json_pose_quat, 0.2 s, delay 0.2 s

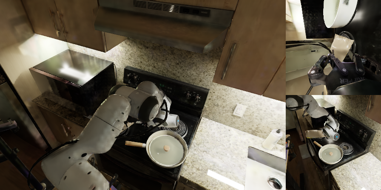R 570 243 134, -16 88 -44, 13 -43 -90, 57. Camera -57 -325 1097, 60 47 -65, 62 -78 0
{"arm": {"position": [0.570, 0.243, 0.134], "rotation": [0.526, -0.844, -0.099, 0.035], "gripper": 0.057}}

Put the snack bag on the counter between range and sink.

{"arm": {"position": [0.588, 0.237, 0.064], "rotation": [0.545, -0.835, -0.074, 0.034]}}
